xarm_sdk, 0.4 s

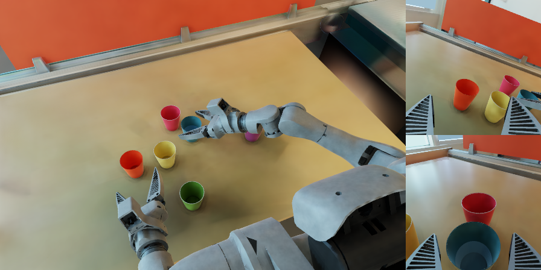R 587 35 75, 62 58 -53, 69 -73 0, 119. L 357 263 169, 93 1 -37, 13 -94 31, 119. Camera -57 209 903, 56 -20 -80, -34 -94 0
right.set_servo_cartesian([587.5, 34.6, 75.1, -179.8, -58.0, 43.2])
right.set_gripper_position(840)
left.set_servo_cartesian([356.5, 263.2, 169.3, 139.5, -61.2, 44.9])
left.set_gripper_position(843)

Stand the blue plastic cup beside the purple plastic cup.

right.set_servo_cartesian([587.6, 34.8, 75.9, -179.9, -58.0, 42.8])
right.set_gripper_position(545)
left.set_gripper_position(842)
